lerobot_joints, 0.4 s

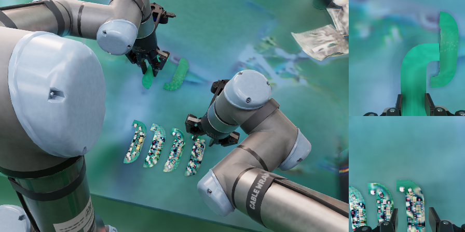R joints -36 -91 -136 -35 93 60, 342 -41 64, 5 16 -99, -11 -98 -16, 44. L joints -88 -108 -111 -56 82 11, 525 151 62, -6 -15 -99, -15 -98 16, 32. Camera -2 3 861, 44 5 -89, 20 -98 4
{"right_j1.pos": -36.4, "right_j2.pos": -90.6, "right_j3.pos": -135.8, "right_j4.pos": -34.7, "right_j5.pos": 93.1, "right_j6.pos": 60.4, "right_grip.pos": 51, "left_j1.pos": -88.1, "left_j2.pos": -107.7, "left_j3.pos": -110.6, "left_j4.pos": -55.6, "left_j5.pos": 81.8, "left_j6.pos": 10.7, "left_grip.pos": 37}

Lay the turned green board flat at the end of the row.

{"right_j1.pos": -51.9, "right_j2.pos": -97.2, "right_j3.pos": -153.9, "right_j4.pos": 18.8, "right_j5.pos": 111.5, "right_j6.pos": 67.8, "right_grip.pos": 57, "left_j1.pos": -76.0, "left_j2.pos": -115.9, "left_j3.pos": -99.4, "left_j4.pos": -103.2, "left_j5.pos": 44.9, "left_j6.pos": 53.5, "left_grip.pos": 20}
